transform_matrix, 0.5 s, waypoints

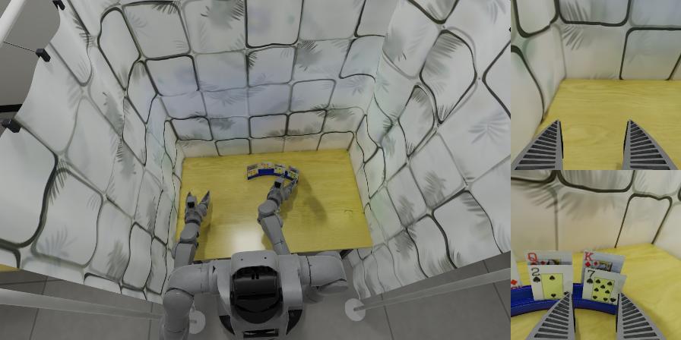R 565 -205 63, 75 -45 -48, -45 -89 13, 62. L 494 273 101, 86 0 -50, 1 -100 1, 89. Camera -147 -12 1447, 49 -1 -87, -6 -100 -3
right matrix: 0.482 -0.445 0.754 0.565 -0.114 -0.886 -0.450 -0.205 0.868 0.131 -0.478 0.063; gripper: 0.062
left matrix: 0.503 0.007 0.864 0.494 0.008 -1.000 0.004 0.273 0.864 0.005 -0.503 0.101; gripper: 0.089

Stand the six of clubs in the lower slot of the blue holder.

right matrix: 0.319 0.075 0.945 0.528 0.539 -0.834 -0.116 -0.193 0.780 0.546 -0.306 0.073
left matrix: 0.503 0.008 0.864 0.494 0.008 -1.000 0.004 0.273 0.864 0.005 -0.503 0.101; gripper: 0.090
